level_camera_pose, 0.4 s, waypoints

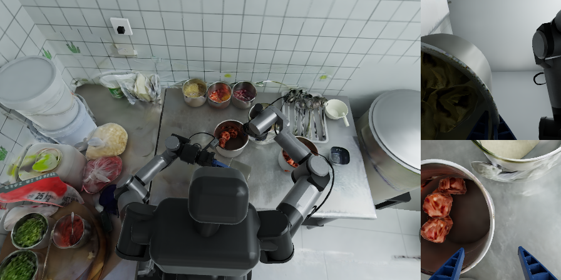R 207 1103 589, -5 97 25, 92 15 -37, 55. L 85 1043 394, 94 4 -34, 3 -100 -2, 5. Camera 1311, 0 89 46, 100 0 0
R552776397495597525592515463055 L521761349594504466503400498005

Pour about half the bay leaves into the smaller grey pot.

L515761350593484466485401505000
